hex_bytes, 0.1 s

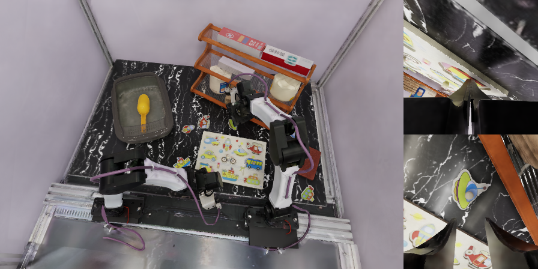R 177 917 569, -16 92 36, 89 -2 46, 34. L 16 960 339, 28 87 41, -85 42 -30, 0. Camera 975, 1 88 48, 100 -1 0

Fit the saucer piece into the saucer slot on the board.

7FE8028297FB7F87F1976800800800800800800FFF
